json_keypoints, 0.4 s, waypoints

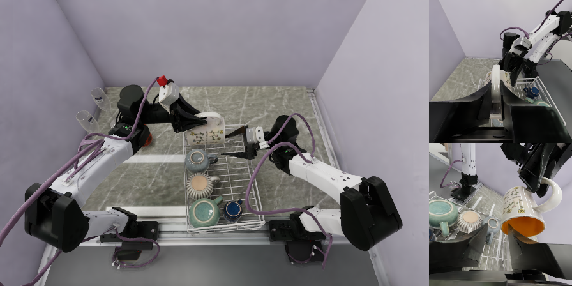R 224 -32 260, -14 99 0, 87 12 48, 46. L 267 35 354, 5 -100 4, -100 -5 0, 17. Camera -119 10 854, 51 -2 -86, -1 -100 1
{"right": {"points": [240.9, -151.0, 259.5, 195.1, -36.2, 244.0, 253.0, -28.1, 275.8]}, "left": {"points": [260.9, 154.3, 349.5, 248.3, 33.6, 354.2, 285.5, 35.5, 354.3]}}

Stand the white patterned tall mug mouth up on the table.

{"right": {"points": [243.0, -135.3, 259.2, 206.6, -16.9, 246.2, 264.1, -14.2, 279.6]}, "left": {"points": [260.6, 154.3, 349.7, 256.9, 34.0, 354.2, 276.9, 35.1, 354.3]}}
